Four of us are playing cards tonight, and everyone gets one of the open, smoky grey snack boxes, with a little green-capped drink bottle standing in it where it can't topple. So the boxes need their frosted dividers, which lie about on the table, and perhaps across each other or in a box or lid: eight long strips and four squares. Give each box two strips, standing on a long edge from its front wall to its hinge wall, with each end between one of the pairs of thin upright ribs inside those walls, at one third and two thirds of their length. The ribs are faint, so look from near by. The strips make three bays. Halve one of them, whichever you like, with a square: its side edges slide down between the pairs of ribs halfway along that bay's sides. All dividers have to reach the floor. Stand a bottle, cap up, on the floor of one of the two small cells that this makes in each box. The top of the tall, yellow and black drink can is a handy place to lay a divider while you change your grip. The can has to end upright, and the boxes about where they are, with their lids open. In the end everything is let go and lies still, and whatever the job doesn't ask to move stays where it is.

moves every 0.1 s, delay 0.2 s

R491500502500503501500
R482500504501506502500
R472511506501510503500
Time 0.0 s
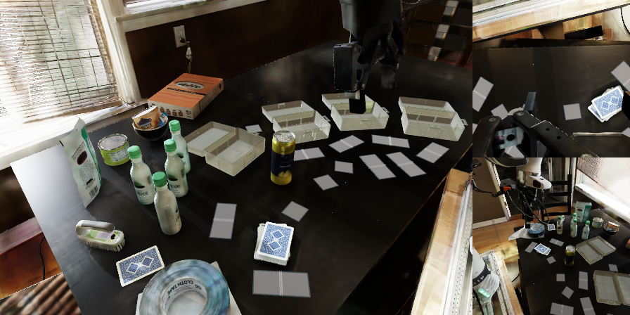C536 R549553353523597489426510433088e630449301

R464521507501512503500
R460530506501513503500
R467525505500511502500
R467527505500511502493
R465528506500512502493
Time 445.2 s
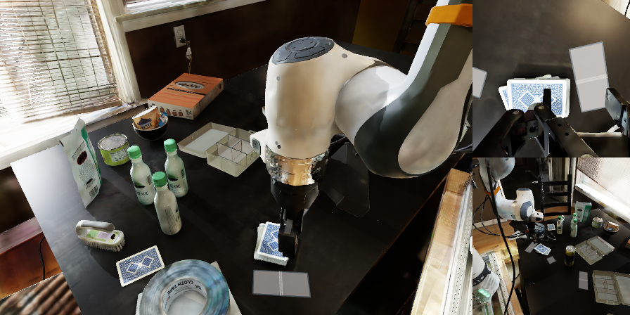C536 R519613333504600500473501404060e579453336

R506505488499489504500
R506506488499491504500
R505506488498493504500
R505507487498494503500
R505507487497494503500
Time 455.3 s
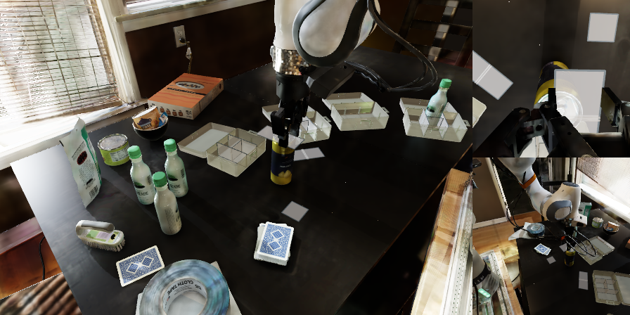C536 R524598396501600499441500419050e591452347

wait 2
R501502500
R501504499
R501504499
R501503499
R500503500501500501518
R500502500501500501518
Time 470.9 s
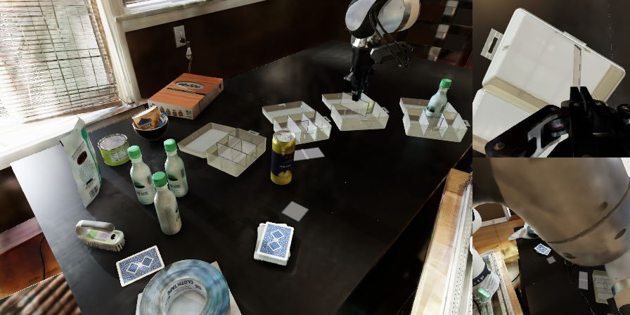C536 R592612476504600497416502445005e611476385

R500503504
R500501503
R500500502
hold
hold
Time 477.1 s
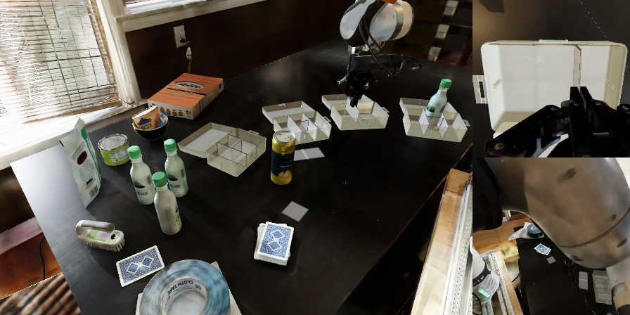C536 R592618476503600496400503494005e607480387

R501507499
R500510499
R500512499
R500509500
R501508500
R501508501
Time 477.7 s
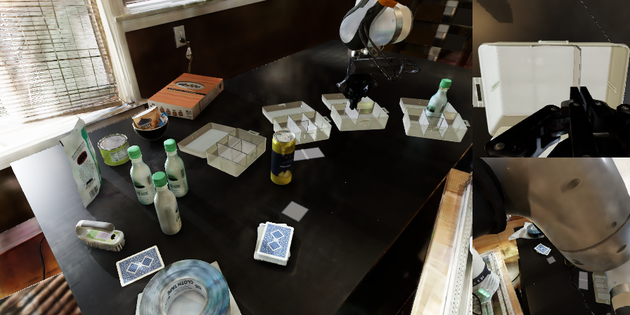C536 R592621476503600496400503494005e607481388

R501505501
R501506501
R501506502
R501505502
R501504502
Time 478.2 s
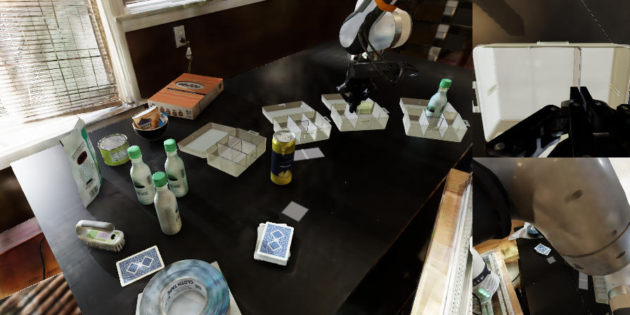C536 R592623476503600496400503494005e607483389

R500502502
R500502502
R500502502
R501502502
R501502502
R501502502
R501502501
R501502501
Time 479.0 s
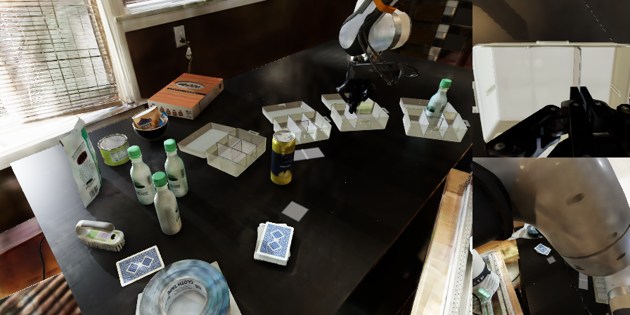C536 R592624476503600496400503493005e607483389

R501502500
R501502499
R501502499
R500502499
R500502499499501500523
R500502498499501500523
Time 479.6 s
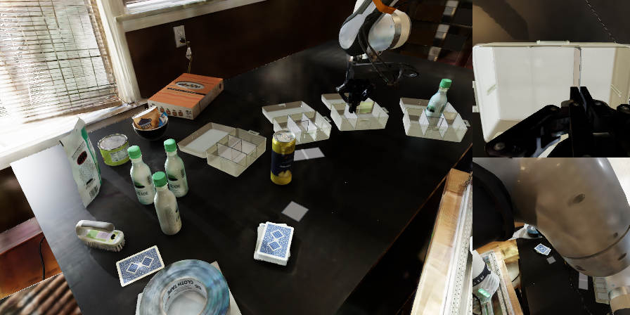C536 R592624477503600497400503493005e607484389

R500502498499500500522
R500499499499500500512
R500494501
R500492501
R500493499
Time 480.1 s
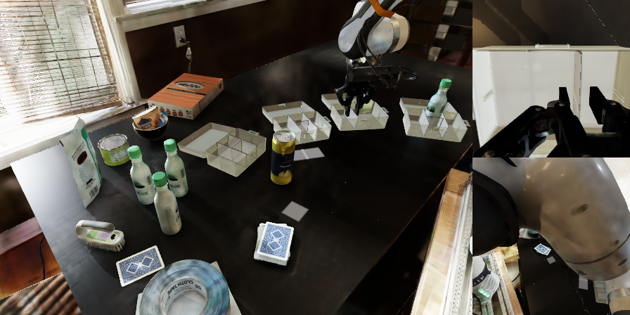C536 R592626476503600496400503494028e607485390

R500494497
R500495496
R500495496
R500496496
R499498497
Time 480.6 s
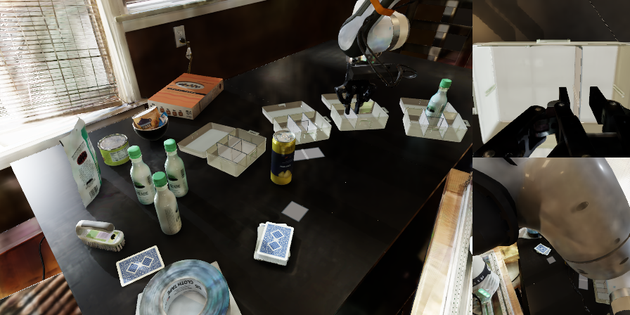C536 R592625477504600496400503494028e607485390

R499496496
R499495496
R499486496
R499478496
R494472492500493501500
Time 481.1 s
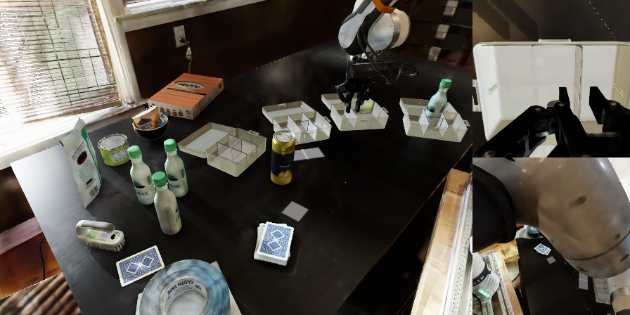C536 R592623477504600496400504494028e607483389

R489469488500487501500
R481477479500480502505
R477485473500475502505
R474494468500472502507
R473499468501471502500
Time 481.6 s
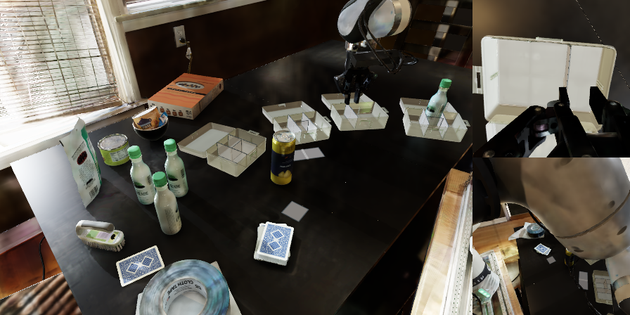C536 R588614475504600496402504483031e607478386

R473500470502470502506
R473501472503470503500
R472500473503470503507
R472500473503470504500
R471499474503470504505
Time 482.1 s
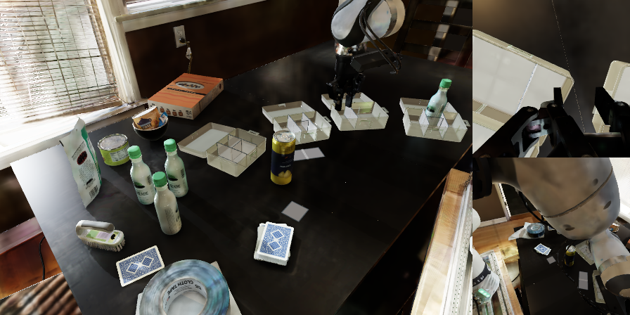C536 R578614463506600495413503450040e605473381

R471499474503470504500
R471499475503470504505
R471499475503470504500
R471499475503470504507
R471499476503470505500
